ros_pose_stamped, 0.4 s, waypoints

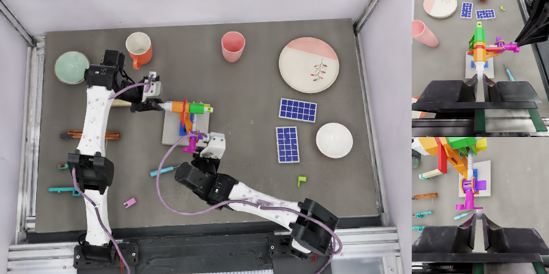R 267 -1 132, 76 6 -64, -13 -96 -25, 14. L 429 109 183, -13 -84 -52, -99 13 3, 13. Camera -14 -11 1441, 26 -1 -97, -5 -100 0
right_pose: {position: {x: 0.2671, y: -0.0015, z: 0.1321}, orientation: {x: -0.899, y: 0.111, z: -0.415, w: 0.086}}
right_gripper: {position: 0.0141}
left_pose: {position: {x: 0.4288, y: 0.1093, z: 0.1831}, orientation: {x: 0.581, y: -0.652, z: 0.310, w: 0.376}}
left_gripper: {position: 0.0125}

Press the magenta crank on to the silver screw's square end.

right_pose: {position: {x: 0.2696, y: 0.0093, z: 0.1282}, orientation: {x: -0.895, y: 0.112, z: -0.422, w: 0.090}}
right_gripper: {position: 0.0000}
left_pose: {position: {x: 0.4288, y: 0.1093, z: 0.1831}, orientation: {x: 0.580, y: -0.652, z: 0.310, w: 0.376}}
left_gripper: {position: 0.0000}
